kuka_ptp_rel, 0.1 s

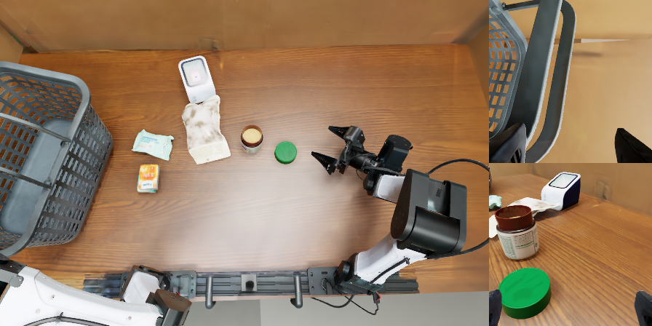R joints -20 108 35 37 -71 -34, 371 -215 94, 58 79 -18, 80 -60 -2, 92. L joints 68 61 89 -44 36 -80, 199 476 479, 83 51 -22, 18 12 98, 54. Camera 52 18 902, 31 -1 -95, -2 -100 0

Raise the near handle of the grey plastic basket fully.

R: GRIP(91.8)
L: PTP_REL {A1 -0.33, A2 1.09, A3 -0.44, A4 1.73, A5 -0.51, A6 -0.15}
L: GRIP(54.3)
